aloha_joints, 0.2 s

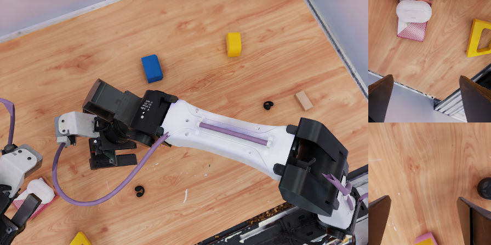R joints 45 124 103 -35 -20 -29, 344 91 86, 13 61 -78, 98 -19 2, 84. L joints -2 87 85 -80 8 55, 270 301 187, 13 -14 -98, -84 -54 -3, 81. Camera 157 -6 755, 24 -10 -96, -39 -92 0
[-0.040, 1.524, 1.488, -1.388, 0.131, 0.962, 0.88, 0.779, 2.167, 1.789, -0.603, -0.348, -0.499, 0.91]

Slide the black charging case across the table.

[-0.033, 1.653, 1.693, -1.483, 0.148, 0.975, 0.88, 0.710, 2.298, 1.978, -0.719, -0.345, -0.518, 0.93]
